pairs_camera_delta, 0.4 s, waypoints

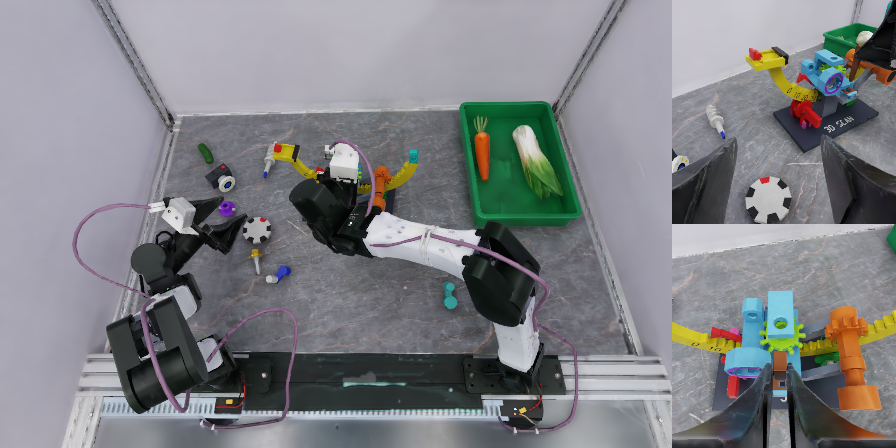R 19 -92 914, 18 -72 67, 98 14 -11, 9. L -220 -32 877, 63 -75 21, 77 54 -34, 65. Camera 948, -4 -48 -88

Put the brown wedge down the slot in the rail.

R: position x=-3 y=+5 z=+4 rotation rx=-0.2 ry=+0.1 rz=-0.3 grip=-7 | L: position x=+0 y=+0 z=+0 rotation rx=+0.1 ry=-0.1 rz=+0.0 grip=+1
